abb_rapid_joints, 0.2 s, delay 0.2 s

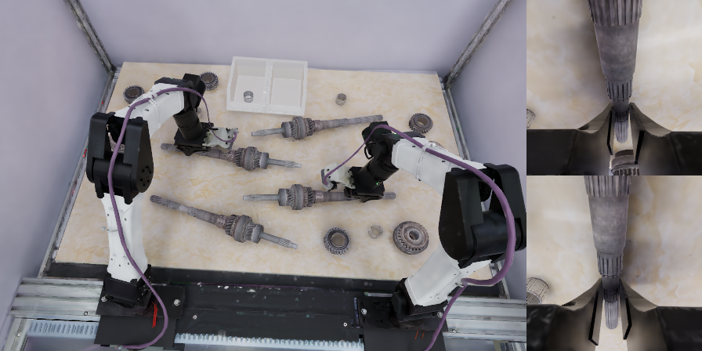R joints 11 101 62 -49 -14 -85, 294 -240 20, -4 26 -97, 100 10 -2, 20. L joints -10 127 100 -63 7 89, 421 250 22, -4 -11 -99, -99 17 2, 20. Camera -81 16 840, 46 2 -89, 4 -100 0
T_ROB_R: MoveAbsJ [10.7,101.4,61.7,-49.3,-14.2,-84.5], vmax, fine, tool0;
T_ROB_R: g_MoveTo 20.2;
T_ROB_L: MoveAbsJ [-10.1,127.4,100.1,-63.1,6.6,89.5], vmax, fine, tool0;
T_ROB_L: g_MoveTo 20.3;

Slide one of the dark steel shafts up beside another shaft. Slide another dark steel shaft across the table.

T_ROB_R: MoveAbsJ [16.9,96.2,57.0,-43.8,-16.9,-71.4], vmax, fine, tool0;
T_ROB_R: g_MoveTo 0.0;
T_ROB_L: MoveAbsJ [-14.8,122.0,92.5,-57.6,9.1,77.9], vmax, fine, tool0;
T_ROB_L: g_MoveTo 0.0;
